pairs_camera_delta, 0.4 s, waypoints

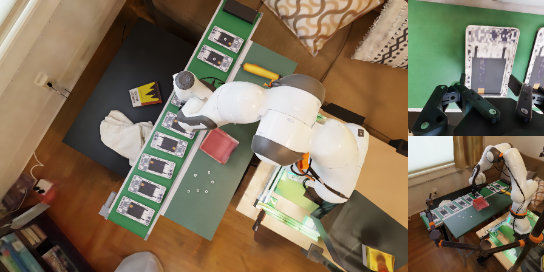R -72 -162 1161, -1 9 100, -43 90 -9, 80. Camera 1407, 0 -10 -100

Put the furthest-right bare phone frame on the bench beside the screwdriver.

position x=+65 y=-18 z=-54 rotation rx=-0.1 ry=+0.4 rz=+0.0 grip=-40
